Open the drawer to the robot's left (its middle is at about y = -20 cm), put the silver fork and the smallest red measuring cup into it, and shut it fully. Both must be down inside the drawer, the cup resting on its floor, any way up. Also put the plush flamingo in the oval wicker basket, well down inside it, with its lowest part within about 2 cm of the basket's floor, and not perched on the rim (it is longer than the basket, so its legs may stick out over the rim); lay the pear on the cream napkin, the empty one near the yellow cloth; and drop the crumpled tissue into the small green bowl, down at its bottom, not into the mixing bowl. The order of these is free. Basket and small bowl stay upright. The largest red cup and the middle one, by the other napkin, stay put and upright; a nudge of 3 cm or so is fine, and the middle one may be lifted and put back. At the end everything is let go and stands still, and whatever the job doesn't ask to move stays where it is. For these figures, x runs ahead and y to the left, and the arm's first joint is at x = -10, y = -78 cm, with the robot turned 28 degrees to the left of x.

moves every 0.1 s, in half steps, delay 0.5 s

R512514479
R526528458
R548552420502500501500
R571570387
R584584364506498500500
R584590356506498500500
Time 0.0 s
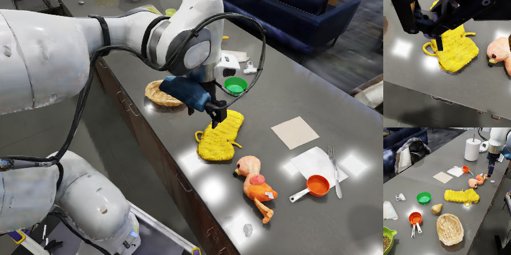C551 R516630361503600493425507565088e430547281

R585590354508496501500
R584592356506496500500
R586592359506496500500
R587594359
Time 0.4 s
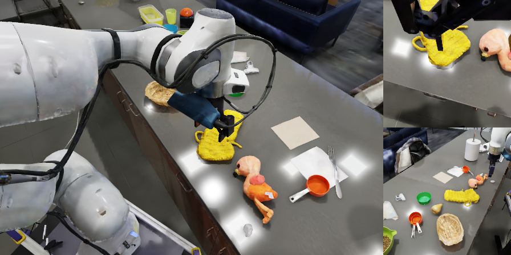C551 R522637351502600493425506566088e430547281

R586590363502496501500
R585586367
R574568391
R566552413
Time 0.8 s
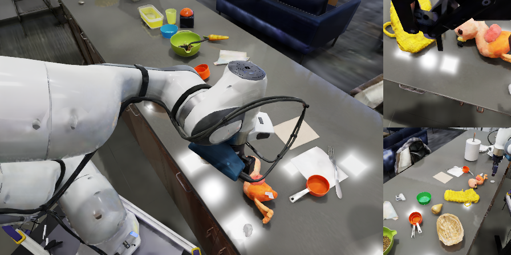C551 R534650329500600498425502567088e432547280

R546528451
R532512477
R522502493
R517496500
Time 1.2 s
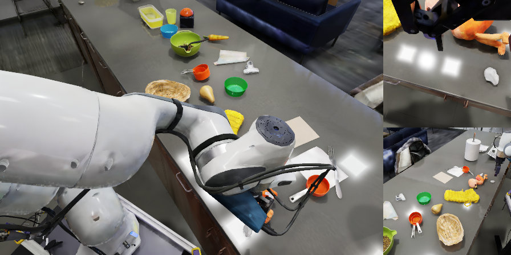C551 R545664310500600501425499566088e440545284

R514496503
R512496502
R508498503
hold
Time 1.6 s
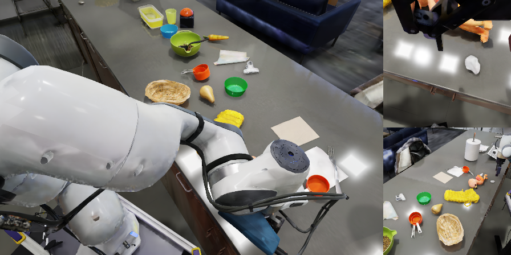C551 R550669301499600498425501566088e448544289

hold
hold
hold
hold
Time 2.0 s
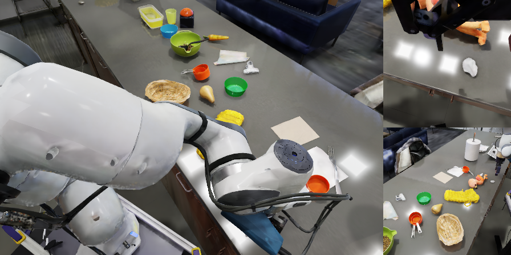C551 R551669301500600499424501565088e449544289

hold
R504530495502500501472
R509560493502500501472
R510594489500500500474
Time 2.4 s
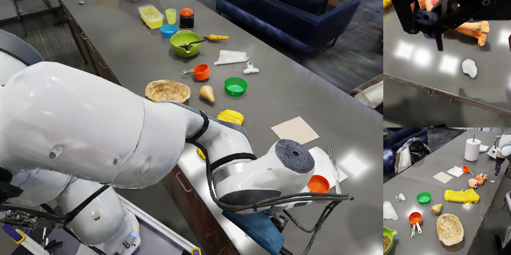C551 R552669301500600499424501565088e449544290

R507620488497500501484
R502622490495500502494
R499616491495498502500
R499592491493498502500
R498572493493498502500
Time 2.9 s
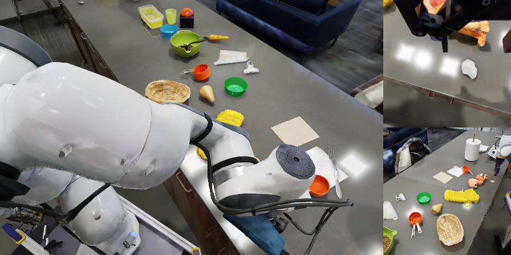C551 R553672301501600501424500566071e452544292

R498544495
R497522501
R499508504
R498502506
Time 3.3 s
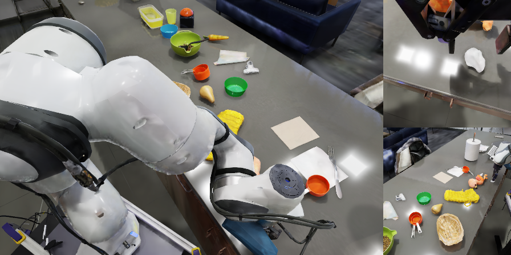C551 R554689301501600502425499566060e466546304

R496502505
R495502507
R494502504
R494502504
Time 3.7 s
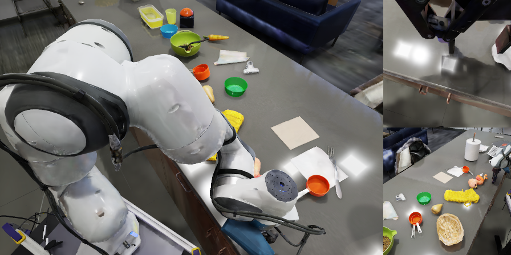C551 R554695299500600499424501565060e471548311

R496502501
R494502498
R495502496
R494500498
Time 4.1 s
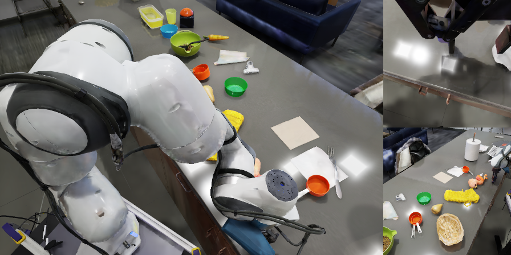C551 R554695300500600499424501565060e472548311

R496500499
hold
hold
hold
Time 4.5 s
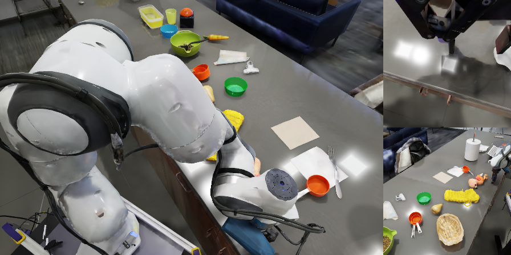C551 R554695300500600499424501565060e472548311

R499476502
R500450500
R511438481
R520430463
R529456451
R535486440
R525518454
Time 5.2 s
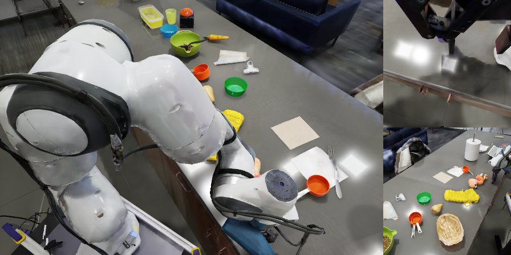C551 R554695300500600499424501565060e471548310

R517542470498500506500
R512548483495500507500
R514548492494498504500
R517532494493498502500
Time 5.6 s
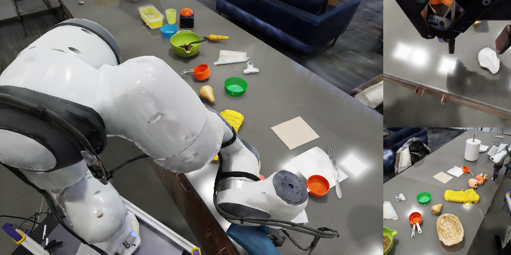C551 R557688295502600500424501565060e468546306

R518518492494500500500
R518508492
R520500492
R519498494
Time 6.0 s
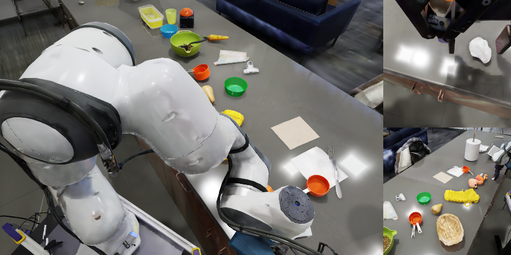C551 R557692292500600503425499566060e472548309

R517498494
R515500495
R508502496
R505504498
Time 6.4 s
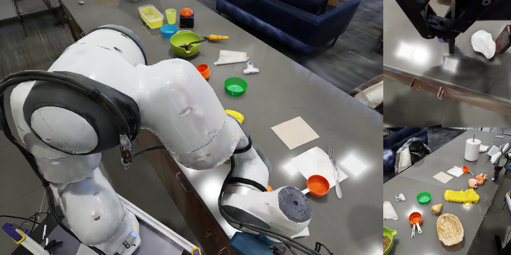C551 R557695291499600501424499565060e476550312

hold
hold
hold
hold
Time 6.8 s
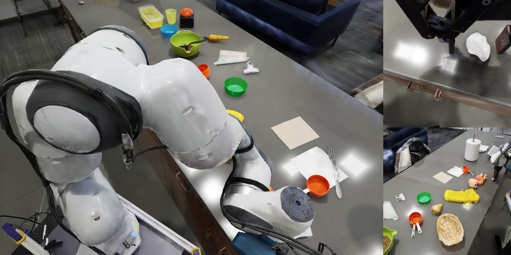C551 R559695291500600500425500566060e476550313

hold
hold
hold
hold
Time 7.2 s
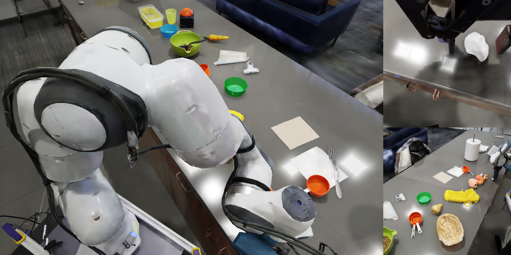C551 R560695291500600499425500566060e477550314

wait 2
R499498502502500501460
R499498502502500501460
R497498501500500500460
R497498501500500500460
R497498501500498500462
R497498501500498500472
R497498501500500500479
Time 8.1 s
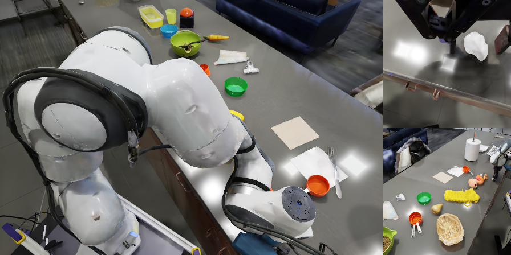C551 R560695290500600499425500566053e477550314

R497498501500500500479
R497498501500500500479
hold
hold
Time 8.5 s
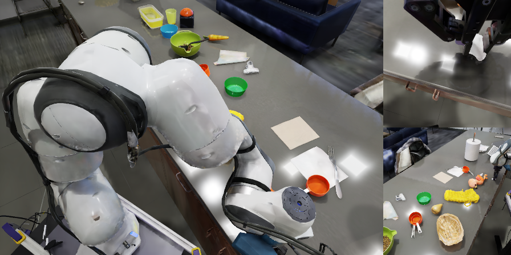C551 R560695290500600500424500565021e477550313

hold
R496500501
R496470501
R496440501
R495392513
R493352531506502500490
R490354579511504500490
R490370620513504498490
R489416658513504498490
R489458681509502499490
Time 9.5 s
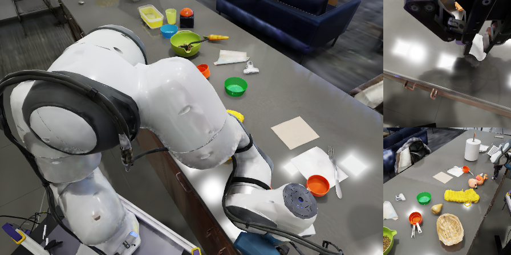C551 R561691290501600497423502564021e474549310

R488490691
R488510691501502503490
R494516692501504503490
R502518688504506501490
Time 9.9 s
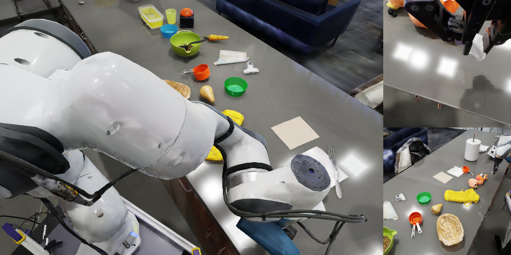C551 R561672300503600501424501564021e459544297

R512518688503506499490
R518518690503506499490
R520520690501506498490
R520522695501506498490
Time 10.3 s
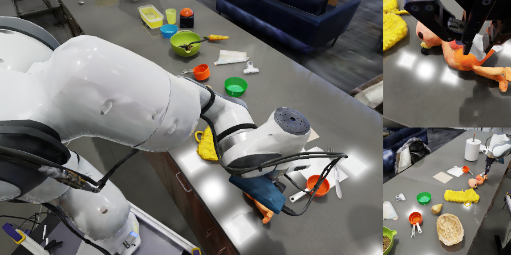C551 R558667329505600506423500563021e456544297

R522524696501506496490
R522524697501506496490
R521526699501504496490
R522528702503504499490
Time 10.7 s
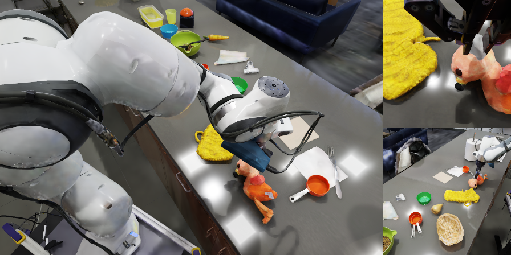C551 R556667357506599509423498563021e459544306

R521530704503504499490
R521532706
R516534706500504500490
R513536709499504502490
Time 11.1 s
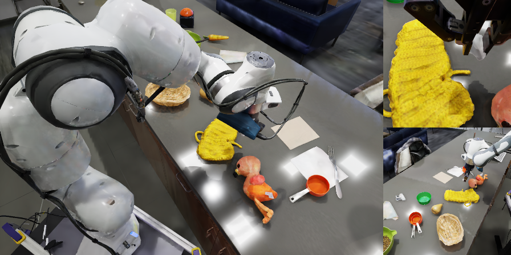C551 R556667384508599512423498564021e463547320

R509536710499504502490
R509538710
R507538703499504504490
R506540698
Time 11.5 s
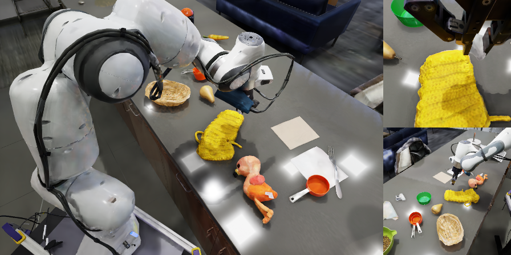C551 R558666413511598515423499564021e467553335

R506542664498502506490
R504544634498502506490
R502544588498502506490
R500540553497502508490
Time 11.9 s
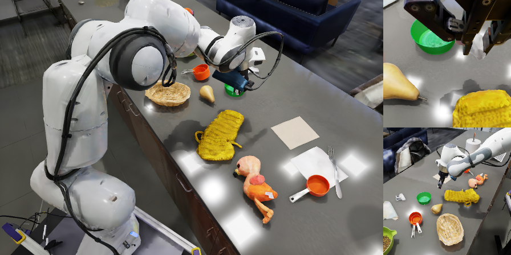C551 R558666441513598517423499564021e471563349

R495536530497502508490
R493534519497502509490
R491532514497502509490
R488534510497502509490
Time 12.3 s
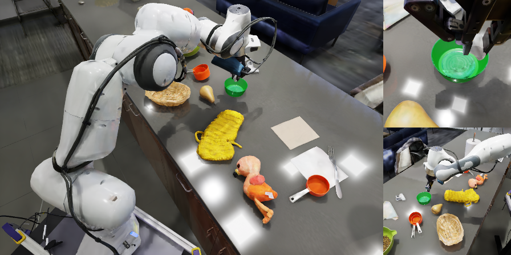C551 R559667462515597518424499564021e474575361

R491530512498500506490
R494522511
R497510508
hold
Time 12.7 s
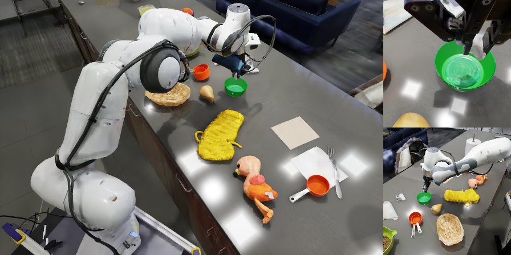C551 R560668466515597518424499565021e476580364

R500494500
R499492497
R499494496
R498498495
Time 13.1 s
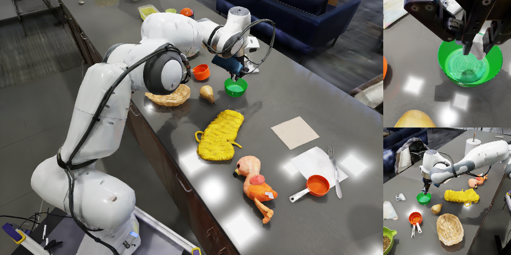C551 R559672467512598517424498565021e477583365

R498498495
R498498495
R496498494
R496498494
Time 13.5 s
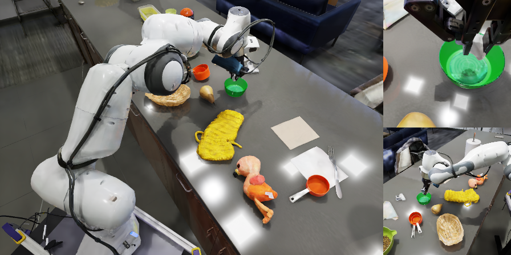C551 R559672468512598517424498565021e477584366

R496498494
R506524502
R514550507503500499490
R520580514
R525604524
R527606531504500495490
R529598536505498493490
R525566537507498494490
R522536534507498494490
R519514530506498496490
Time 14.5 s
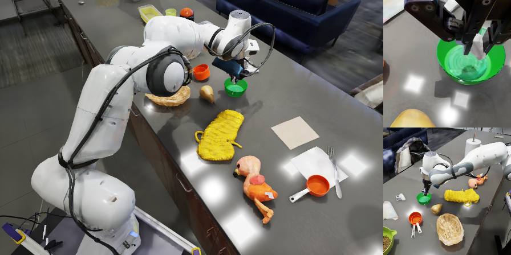C551 R559677467511598516424497566021e478586366

R518504526506498496490
R517504523506500496490
R514508520506500496490
R511510517
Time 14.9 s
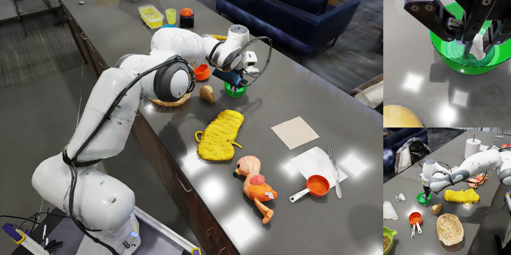C551 R561690468511598515425498566021e480592369

R508510514
R505506508
R502502505
hold
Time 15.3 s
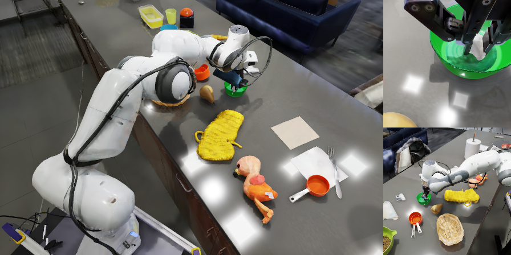C551 R562690469512598516424498566021e481594369

R500496500
R499496497
R499498497
R498498495
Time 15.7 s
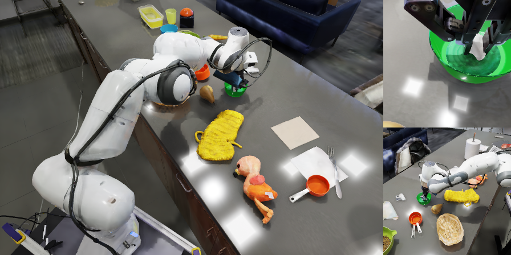C551 R563691471513598518424498565021e481596370

R497498497
R497498497
R497498497
R497498497
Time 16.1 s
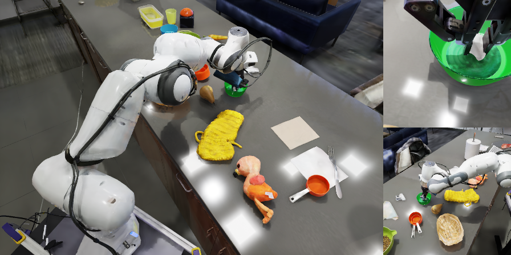C551 R563691472513597518424498565021e481597370

R497498497499500502537
R497498497499500502537
R497498497499500502537
R497498497499500502529
R497498497497500501519
R497498497497500501510
R497498497
R497498497
